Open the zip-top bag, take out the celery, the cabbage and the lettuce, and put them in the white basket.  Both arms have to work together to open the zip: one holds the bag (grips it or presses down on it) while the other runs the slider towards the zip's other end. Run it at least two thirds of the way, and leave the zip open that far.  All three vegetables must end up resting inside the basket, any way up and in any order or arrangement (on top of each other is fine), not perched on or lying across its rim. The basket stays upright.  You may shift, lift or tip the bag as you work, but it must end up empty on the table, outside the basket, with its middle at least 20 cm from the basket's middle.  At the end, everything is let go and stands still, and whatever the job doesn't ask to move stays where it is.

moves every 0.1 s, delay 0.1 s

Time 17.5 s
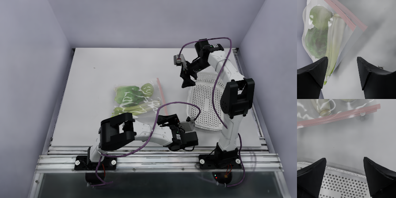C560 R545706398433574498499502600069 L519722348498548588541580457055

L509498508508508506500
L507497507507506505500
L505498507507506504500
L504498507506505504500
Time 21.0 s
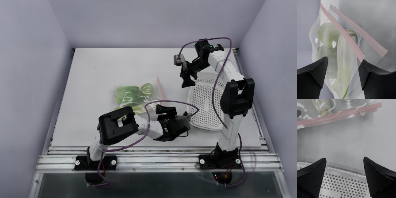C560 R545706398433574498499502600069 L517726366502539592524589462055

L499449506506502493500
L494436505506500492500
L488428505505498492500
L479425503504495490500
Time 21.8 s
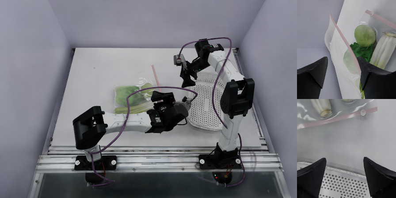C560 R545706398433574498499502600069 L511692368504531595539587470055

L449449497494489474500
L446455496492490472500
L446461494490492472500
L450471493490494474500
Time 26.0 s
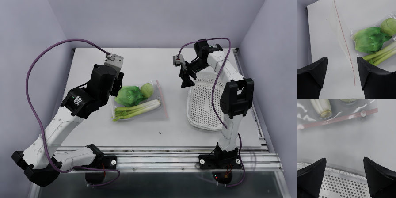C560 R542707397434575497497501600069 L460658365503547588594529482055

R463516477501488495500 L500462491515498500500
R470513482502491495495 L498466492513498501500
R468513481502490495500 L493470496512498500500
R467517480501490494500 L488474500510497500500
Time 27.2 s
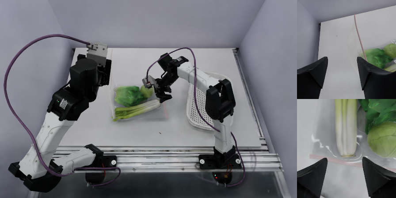C560 R512718379447582478463501593065 L451642369499529596597522494055

R483511495501496496500 L504496506500509498500
R490508498501498497500 L504498507500509499500
R495507500 L502500507499508499500
R497506501 L500500508500506499500
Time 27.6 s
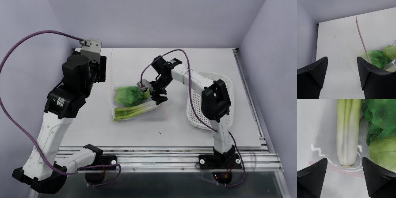C560 R508719377449583477459501591065 L448641371502529596598518492055

R497505501 L501499508500506499500
R497505501 L502498507500507499500
R497505501 L501498507500506499500
R497505501 L500497507500506499500
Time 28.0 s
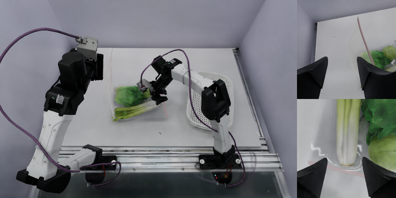C560 R508720378450583477459501591065 L446641373504531595598516491055

R497504500 L503497505501506499500
R498502500 L504497503501506500500
L506497501501506501500
L506497500501505501500
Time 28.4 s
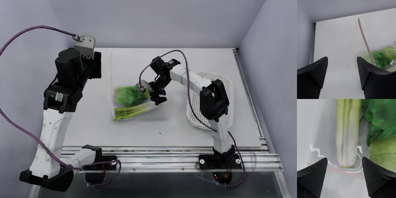C560 R507721378451584477459501591065 L445641375505531595599514490055

L505497500501504501500
L504498500501504501500
L503499500501503501500
L502498500
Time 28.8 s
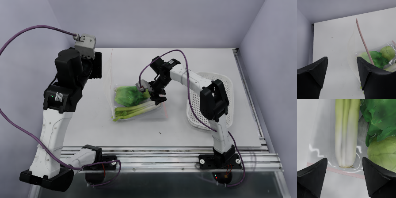C560 R507721378451584477459501591065 L446641375508531595598514487055

hold
hold
hold
hold
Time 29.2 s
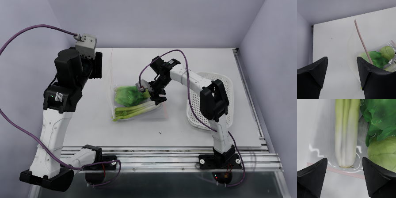C560 R507721378451584477459501591065 L447640375509530595598514486055

R496510498
R491520496
R486529494500501500500
R485538490
R488539490498502498500
R490536494
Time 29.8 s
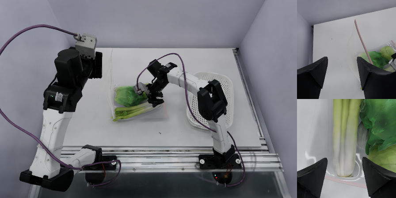C560 R503726376450584477459500591065 L447640375509530595598514486055

R493530497
R495527498
R498521497
R500516496
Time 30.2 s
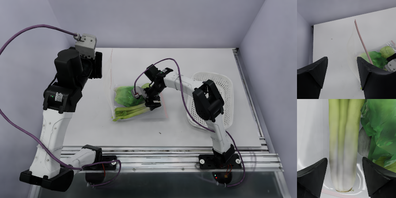C560 R500733376450584478460500592065 L446640375509530595598514486055

R501512495
R502510495
R502509495
R501505496
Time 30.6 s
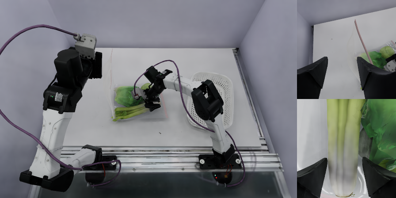C560 R500735376450584478461500592065 L446640375509530595598514486055

R501503498
R501502498
R501501499499499500460
R501501499499499500460
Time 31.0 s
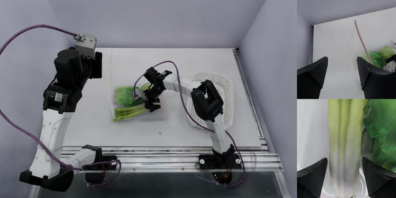C560 R500736375450584478461501592059 L446640375509530595598514486055

R501500499499500500460
R500499500500500500460
R500499500500500500460
R500499500500500500460
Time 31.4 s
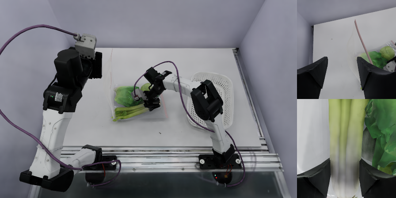C560 R500737375450584478461501592046 L446640375509530595598514486055

R501491499501500497490
R503484498502500494490
R510475500503500493490
R516467504504500492490
R524459508504500493490
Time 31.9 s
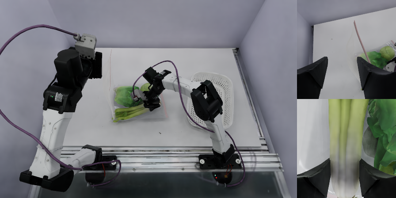C560 R501735374455586478460503592045 L446640375509530595598514486055

R528449512505500495490
R528436513504501500490
R528426514503502505490
R520433512504502507490
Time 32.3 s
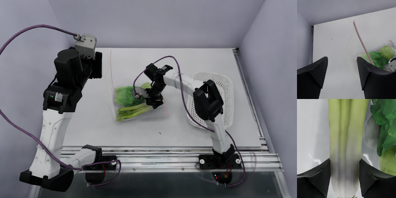C560 R507729376461589477461507592045 L446640375509530595598514486055

R516429508503502510490
R513429503501501512490
R517434501501507512490
R523438499502514512490
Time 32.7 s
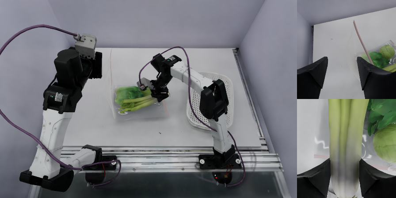C560 R512717379457588479464505593045 L446640375509530595598514486055

R531451493503521510490
R533461490502525508490
R531471493504528508490
R529477500505530507490
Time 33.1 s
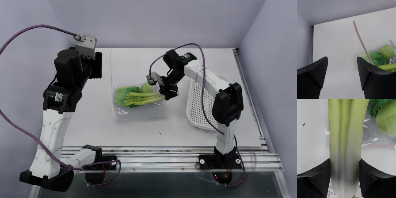C560 R523707376451586486480505598045 L446640375509530595598514486055

R529482503506531506490
R530481506507532505490
R531481507508532505490
R532481507509532505490
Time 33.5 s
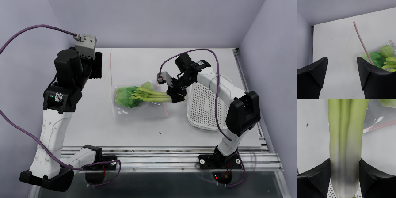C560 R533707372448586499507506600045 L446640375509530595598514486055

R533481508509532504490
R533482508509533504490
R533483508509533503490
R535485507508533503490
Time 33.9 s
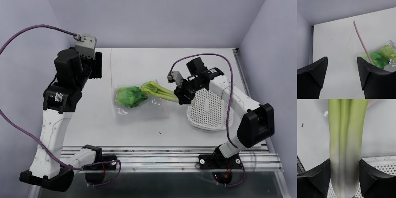C560 R543706370450585515535504594045 L446640375509530595598514486055

R535485507508533503490
R536485508509533503490
R537485507509533502490
R537485507509533502490
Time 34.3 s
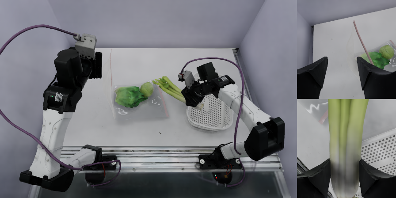C560 R554706367457585529560503580045 L446640375509530595598514486055

R538485507509533502490
R538487506508533502490
R539488505508533502490
R539488505508533501490
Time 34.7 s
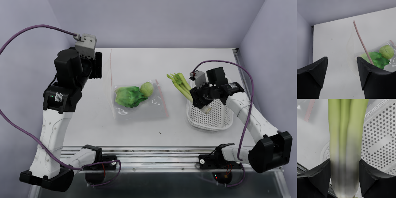C560 R564705365468585542580501560045 L446640375509530595598514486055

R540488505509533501490
R540487504509533501490
R541488503508533501490
R541488503508533500490
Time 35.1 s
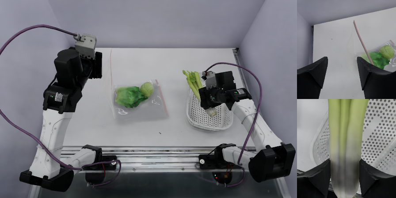C560 R574705363481584550594501535045 L446640375509530595598514486055

R539489502507531500490
R536491500506528499490
R532491500506525499490
R523492501506518499490
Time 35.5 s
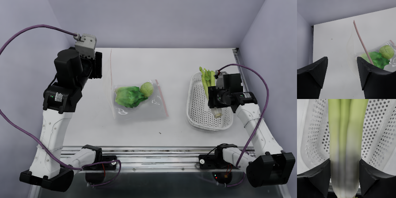C560 R583704363494583555600501509045 L446640375509530595598514486055

R520492501506516499490
R519492501506514499490
R520491501506514498490
R520491501506513498490
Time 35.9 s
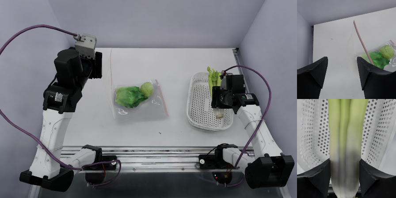C560 R587704362501583555600501497045 L446640375509530595598514486055

R518491501506513498490
R518491501505513498490
R517491501505512498490
R515491501505510498490
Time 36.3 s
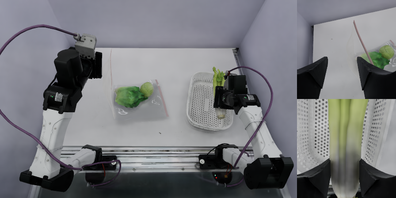C560 R590704361505583555599501489045 L446640375509530595598514486055

R513490502506507498490
R510490503506506498490
R509490503506505498490
R508490503506505498490
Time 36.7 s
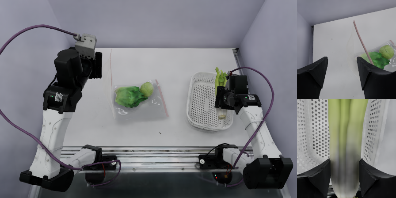C560 R591705361507583555599501485045 L446640375509530595598514486055

R508491503506504498490
R508491503505504498490
R506494504504503498490
R503497504503502499490
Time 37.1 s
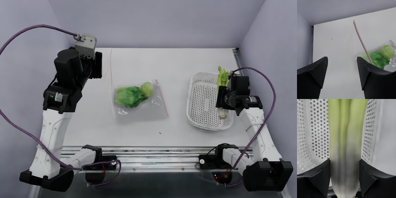C560 R593703360510582557598500482045 L446640375509530595598514486055

R501498505
R500499504
R499499503
hold
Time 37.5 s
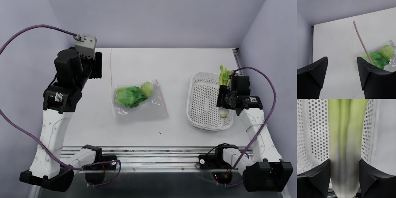C560 R594702361512580558598500481045 L446640375509530595598514486055

hold
hold
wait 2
R499516499498499500490
R499531499497499500490
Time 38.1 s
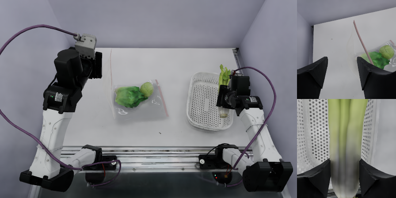C560 R594702362512580559598500481045 L446640375509530595598514486055

R500537499497499500490
R500538501497499501490
R499536506
R499533508500499501490
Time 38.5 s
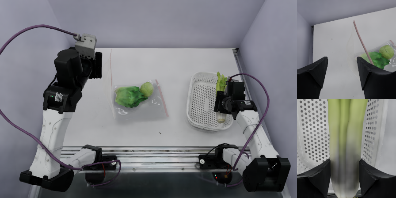C560 R594714359512583555598499481045 L446640375509530595598514486055

R499534507
R499529508500499501490
R499525509
R499522508500499501490
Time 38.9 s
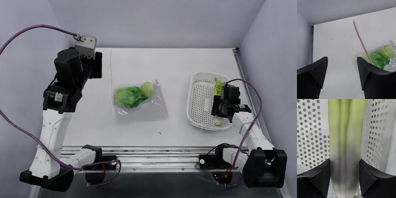C560 R594725360512584553598499481045 L446640375509530595598514486055

R499516507
R499512506
R499511504
R499511503
